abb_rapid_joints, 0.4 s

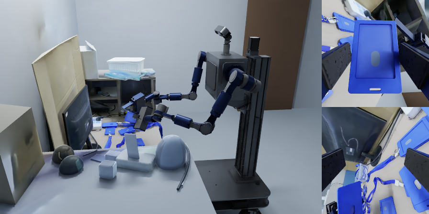R joints -77 101 103 -76 59 45 -8, 667 -130 141, 80 55 -26, -2 -40 -92, 86. L joints -115 -92 119 -77 -61 44 -4, 602 23 153, 43 -85 -32, -37 -48 79, 67. Camera 614 1772 869, -10 -93 -34, -99 11 0
T_ROB_R: MoveAbsJ [-76.7,101.2,102.8,-75.9,58.5,45.2,-7.5], vmax, fine, tool0;
T_ROB_R: g_MoveTo 85.8;
T_ROB_L: MoveAbsJ [-115.1,-92.0,118.9,-76.9,-60.5,44.2,-3.9], vmax, fine, tool0;
T_ROB_L: g_MoveTo 66.8;

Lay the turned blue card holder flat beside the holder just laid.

T_ROB_R: MoveAbsJ [-72.6,99.8,100.0,-77.2,34.9,43.7,-4.5], vmax, fine, tool0;
T_ROB_R: g_MoveTo 85.7;
T_ROB_L: MoveAbsJ [-119.0,-86.2,123.3,-76.3,-64.5,54.2,13.0], vmax, fine, tool0;
T_ROB_L: g_MoveTo 56.0;
